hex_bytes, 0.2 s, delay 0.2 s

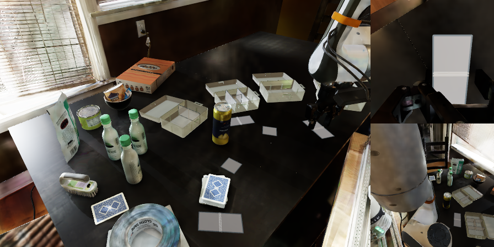R 468 526 668, 0 100 -1, -97 0 -25, 60. Camera 546, -2 60 80, 100 3 0

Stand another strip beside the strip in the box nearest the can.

8007FE81C800800800508
